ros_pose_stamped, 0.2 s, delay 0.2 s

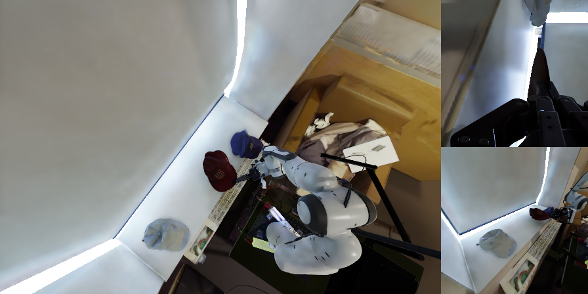R 403 -118 91, 55 81 -21, 15 15 98, 3. Camera 465 -61 1112, 13 -20 -97, -84 -54 0
pose: {position: {x: 0.4027, y: -0.1178, z: 0.0909}, orientation: {x: 0.242, y: 0.738, z: 0.606, w: 0.173}}
gripper: {position: 0.0034}

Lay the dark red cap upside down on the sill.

pose: {position: {x: 0.4371, y: -0.1116, z: 0.1632}, orientation: {x: 0.370, y: 0.641, z: 0.641, w: 0.201}}
gripper: {position: 0.0003}
